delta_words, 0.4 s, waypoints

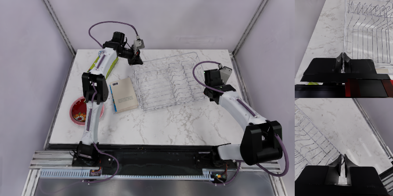R 332 791 500, 41 67 62, 84 -1 -54, 7. L -48 800 722, 84 51 17, 21 -2 -98, 4. Camera 928, -1 86 51, 100 2 0

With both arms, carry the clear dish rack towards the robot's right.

R left 6 down 12 away 14 tipnear 1 ccw 1 close 7 L left 11 down 8 away 3 ccw 1 close 4
